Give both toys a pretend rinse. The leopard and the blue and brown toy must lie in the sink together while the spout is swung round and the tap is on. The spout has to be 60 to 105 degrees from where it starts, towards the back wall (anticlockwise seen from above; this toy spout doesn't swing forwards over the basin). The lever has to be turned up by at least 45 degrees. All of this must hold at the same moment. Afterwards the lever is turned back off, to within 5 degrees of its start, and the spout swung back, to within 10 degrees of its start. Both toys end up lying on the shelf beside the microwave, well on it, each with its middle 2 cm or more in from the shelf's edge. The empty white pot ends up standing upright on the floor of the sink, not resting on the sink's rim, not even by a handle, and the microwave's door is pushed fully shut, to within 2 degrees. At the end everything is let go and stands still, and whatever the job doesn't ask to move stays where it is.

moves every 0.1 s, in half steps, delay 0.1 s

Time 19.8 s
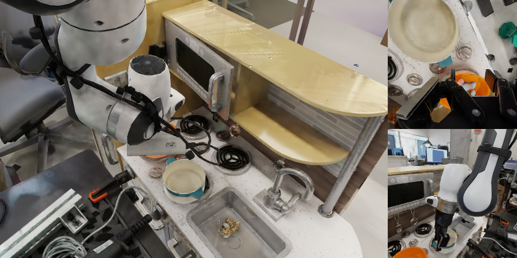C544 R469665401492597523401496486054e458512328

R464502574506472500500
R469500580506468500500
R471498586506466500500
R481500571504474501500
R500498564504476501500
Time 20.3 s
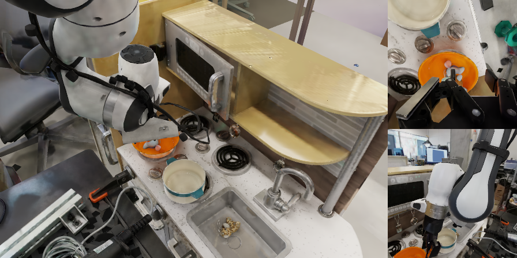C544 R461664413489596525404497471054e457514331

R517498556502478501500
R526496553502478501500
R529496548503480503500
R526496543503484503500
R522498536503486503500
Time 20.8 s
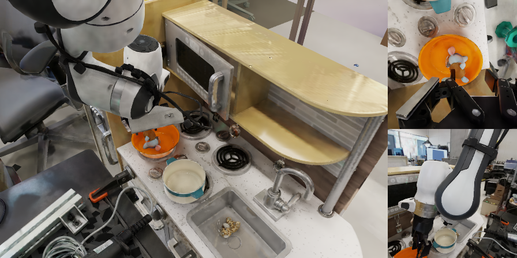C544 R463663420488596524408498462054e458516332

R519498532503486503500
R516498531503486503500
R516496531503488503500
R516496531503488503500
R513498526503490503500
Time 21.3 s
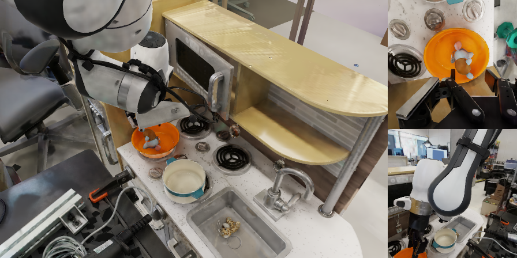C544 R465662424487596524409499458054e460518332

R511498520503492503500
R508500514501492504500
R507500513501494504500
R507500511501494504500
R507498511501494504500
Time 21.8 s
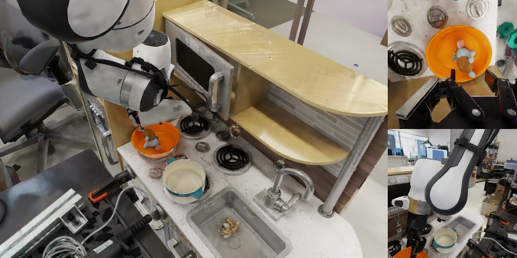C544 R466662425486596524410498456054e461519332

R507498511501496504500
R506500507
R502502506
hold
R496502501
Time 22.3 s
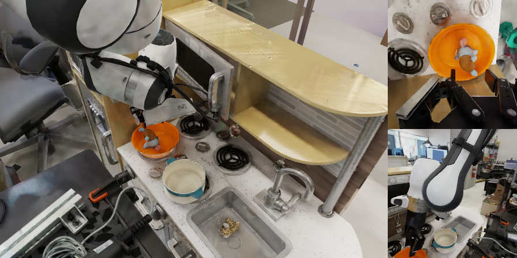C544 R467662426484596525411497455054e463520331

R496500499
hold
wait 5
R496510499509488494500
R491522498518478489500
R487538499526468483500
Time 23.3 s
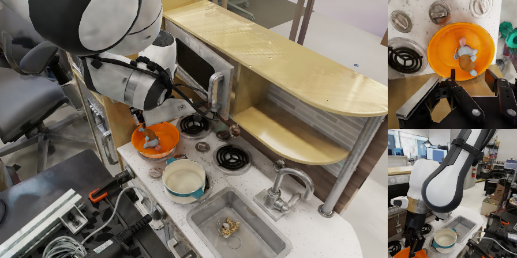C544 R466663426484595526413499451054e463522332

R485552500532464479500
R484572508528470482500
R481586522522476488500
R484576527516484492500
R490564534513490495500
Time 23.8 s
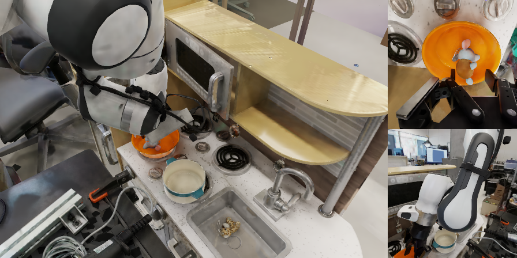C544 R463674426487593535423513438054e465529335

R499552535509494496500
R504540530507496496500
R507532527507498496500
R506526521507498496500
R505522517507498496500
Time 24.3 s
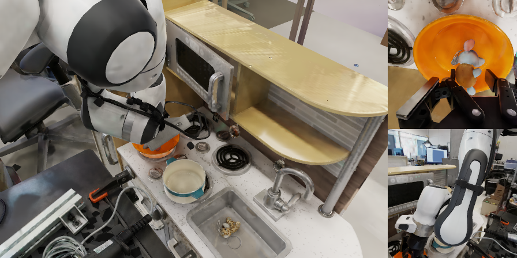C544 R462680430486592537424514437054e465536339

R504516514507498496500
R503514512507498496500
R504510509505498497460
R504508509505498497460
R504506507505498497460
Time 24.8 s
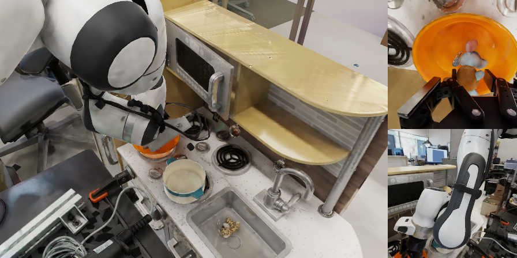C544 R462682431487592537424514437040e465538340

R504506507505498497460
R502506506505498497463
R501506504504500499464
R499504502502502499464
R501502502500502500464
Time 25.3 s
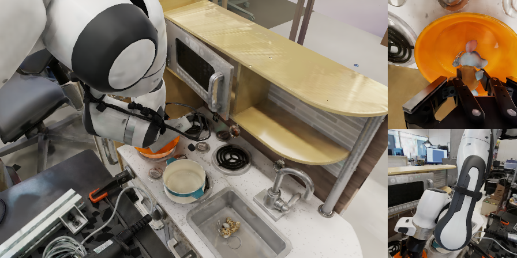C544 R462682432488591539425517436036e465539340

hold
hold
hold
hold
R498494494
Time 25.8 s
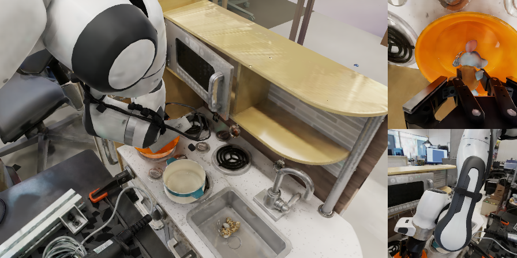C544 R462683432488591539425517437035e465539341

R500486492
R505454478
R509420463
R513390449
R512368435
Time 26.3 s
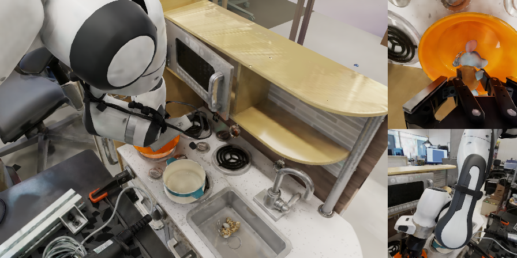C544 R464678431489591540424518437035e465535338

R505392439
R496426445494498502490
R486458456492496502490
R481478468492496502490
R481484476495496503490
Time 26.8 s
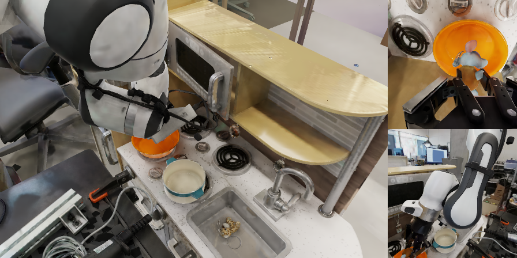C544 R466666427489590541424519438035e466525331

R488484478494498502490
R493484483
R500486485
R502490491
R501494496
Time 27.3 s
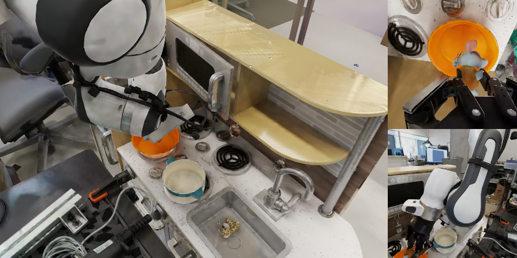C544 R465664424488591539425517437035e465523330

hold
R499504504
R499504504
R500504506
R500504506
R500504506
R500504506
R500504506
R500504506
R504504474498510501490
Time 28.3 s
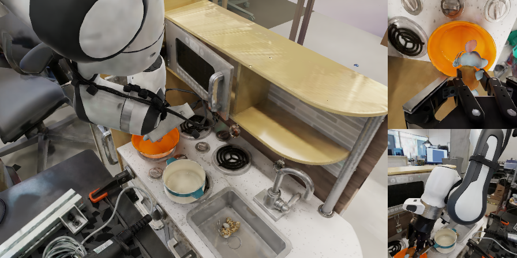C544 R465664423488592539424517437035e465521329

R506502445496518501490
R509498417494526502490
R510492427498522499490
R518482421495526497490
R526476417495530495490
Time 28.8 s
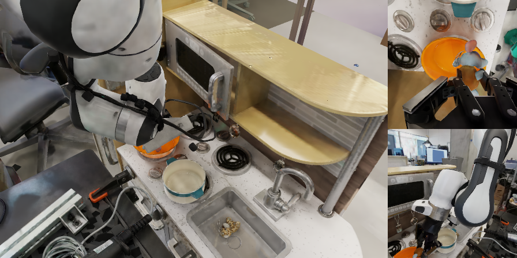C544 R466667414490592537417513445035e464519328

R531474407493534496490
R542474402493534496490
R551474404493536496490
R558476406493536498490
R566478412495536497490
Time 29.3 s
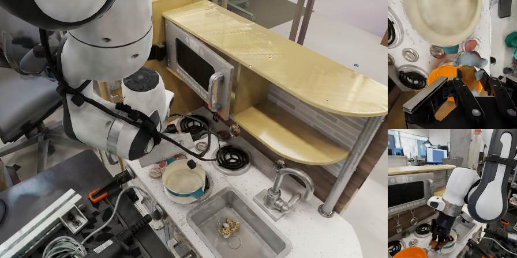C544 R474666398497595532408510462035e461513326

R570478420495536497490
R575480422495534497490
R554480445497526497490
R554482445498526499490
R557484442496528499490
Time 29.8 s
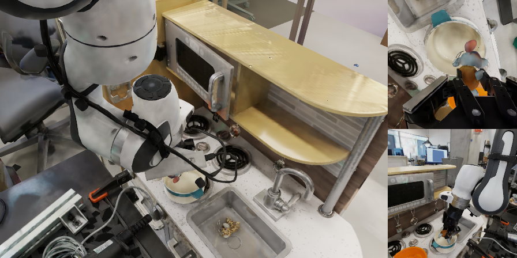C544 R486665387504596529403510480035e461510322

R567486433494530500490
R553486443494524500490
R557486442494524500490
R561486441494526500490
R571486432492530500490
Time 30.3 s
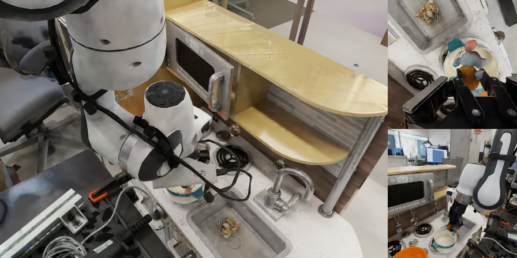C544 R496665378508596525401509495035e462509319

R556488446492524500490
R560488445492524500490
R564488444492526500490
R574488437492530500490
R559488449494524500490
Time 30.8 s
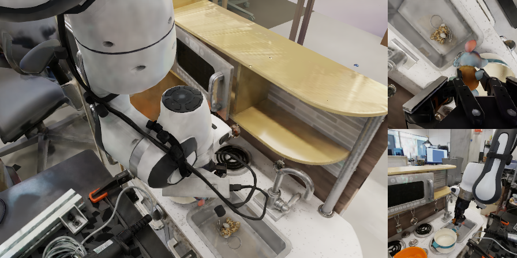C544 R506665369511597520401509509035e463509317

R563494448494526500490
R564500446492528500490
R571506440492532502490
R573528446490534501490
R570550453490536501490
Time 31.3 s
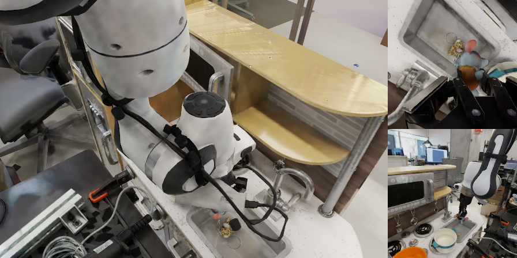C544 R518665358514598513404510527034e464510316

R564568460490536501490
R558584470492534500490
R556594477492532500490
R556598477492532500490
R545576484492524500490
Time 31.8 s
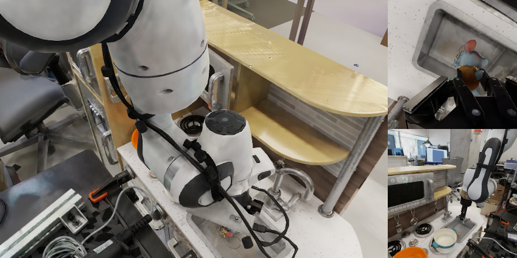C544 R527677351514599506412510546034e469519320

R545576484491522498490
R545578484491524498490
R549584481491526498490
R540568485493520498490
R532568489493512498490
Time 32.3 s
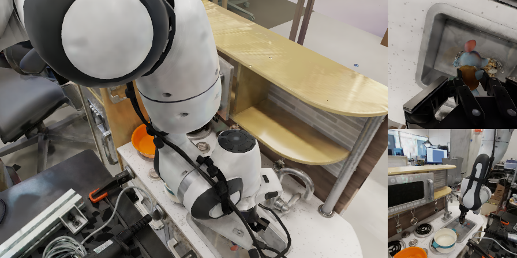C544 R533690349514599500419511558034e473531326

R525562491495508497490
R521558492496506499490
R519552493
R519546493
R517534493
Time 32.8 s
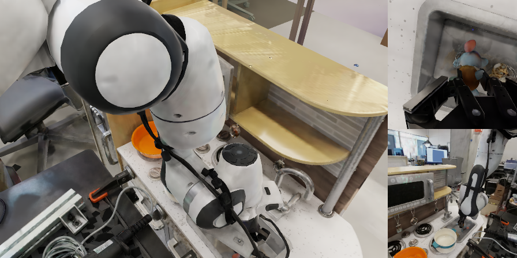C544 R534700348513599499421512560034e475540328

R517528493
R514524492
R514524492
R512524491
R512526491
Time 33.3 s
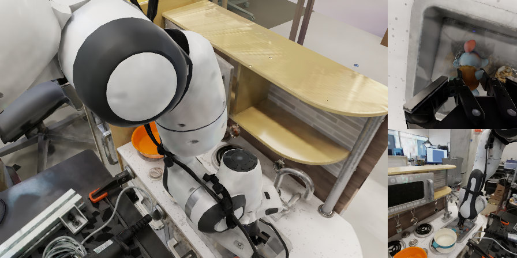C544 R535704349513599498421512560034e476544328

R512520491
R513514493499502496520
R510510491499502496520
R510512491497502497520
R510510491497502497513
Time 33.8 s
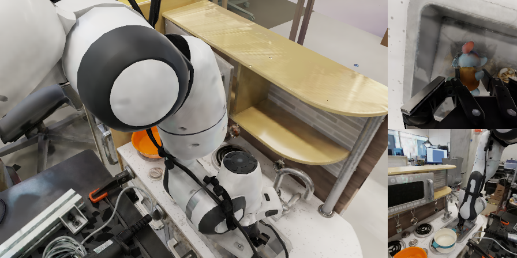C544 R535706349513599498421512561050e476546329

R513508493
R511504493
R507502496
hold
hold
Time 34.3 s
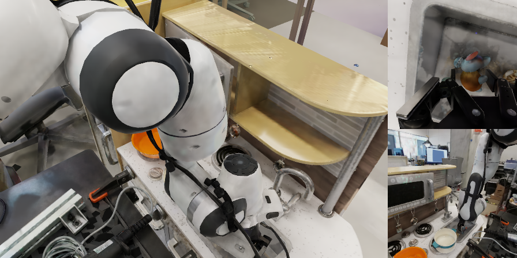C544 R536707347514599497422513561054e476547329

hold
hold
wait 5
R498462499
R498424499
R495388505501500502488
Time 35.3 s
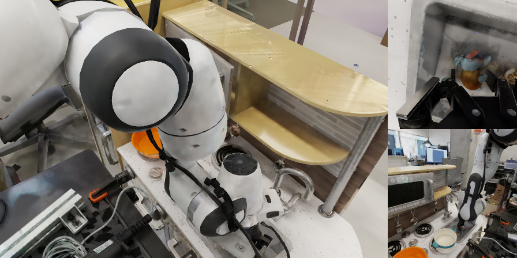C544 R537705348516599497422514561054e475545329

R492360510501500502488
R484348519499498504491
R477348523498498507500
R470386512496498507500
R469426500494498508500
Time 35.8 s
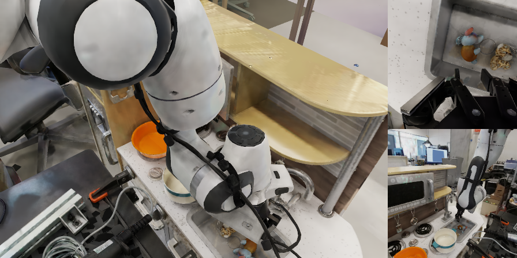C544 R540683354518598500423514562041e471531328

R470464489494500508500
R473486484494500508500
R479494485496500507500
R484492488495500505500
R490488492
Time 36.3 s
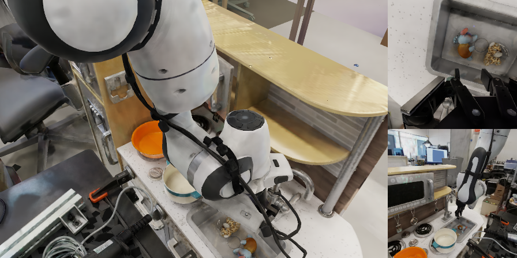C544 R537680353516599498422514562041e468525328

R493486496
R496488499
R496494501
R498498501
hold
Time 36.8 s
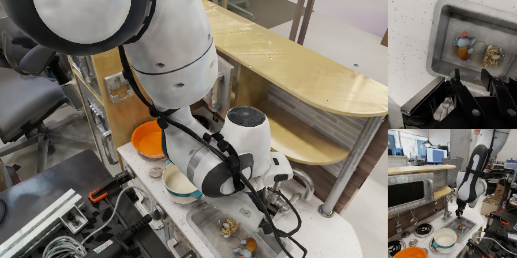C544 R536678352515599497422513561041e468523327

R502504499
R502504499
R502504501
R502504501
R502504501
R502504501
R502504501
R502504501
R504504499e504504499
R503504497e502504499
R504504493501500502500e501504502
R505504486499500504500e500504506
R506504482e496506509
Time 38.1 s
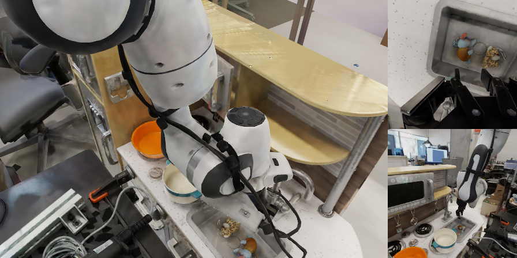C544 R536679351514599497423513562041e467523328

R505504478498500507500e493506514
R503504479498498509500e492506517
R501504479499498511500e491506519
R499504482503498512500e491508521
R498506486505496511500e489510521
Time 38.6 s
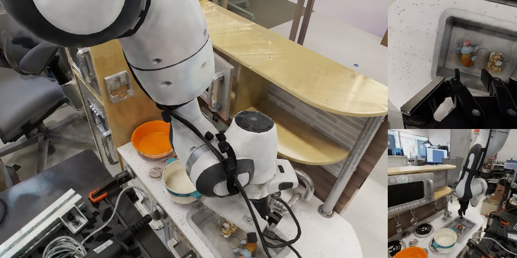C544 R536679346510599495424511564041e466523330

R496506491507496511500e490510523
R495506497509494510500e488510524
R493504504513494509500e488512524
R493504512517494508500e486512524
R495502520520494507500e486512524
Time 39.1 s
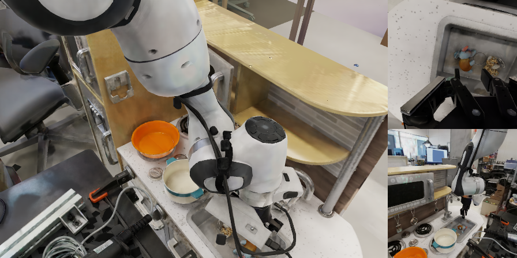C544 R534678344504600501424503564041e463524333

R497502528524492504500e486512524
R500500533525490502500e487512522
R504498540526490497500e487512522
R505498544528490495500e487512520
R508496547527490491500e489512520
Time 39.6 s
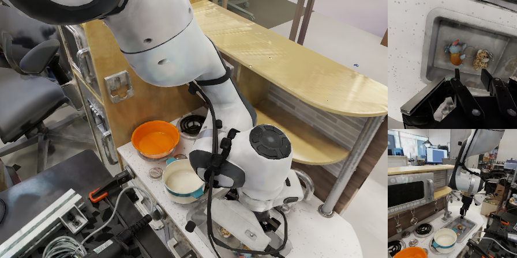C544 R533677349503599515422493563041e460524337

R513494548526490489500e489512520
R515494548526490487500e490510517
R518494545524490488500e491510515
R519494541521492486500e493510512
R519496534517492487500e497510511
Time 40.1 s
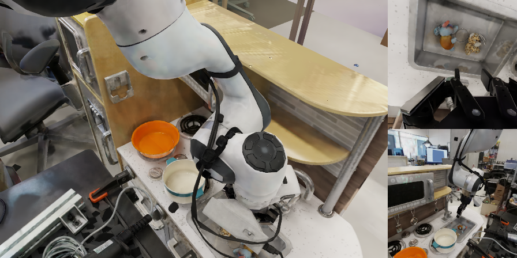C544 R534675358508595530420488559041e457525340

R518498528513494488500e498510509
R514500521510494491500e500510506
R512504513507494494500e502510506
R508506506505496495500
R509506504503496495500
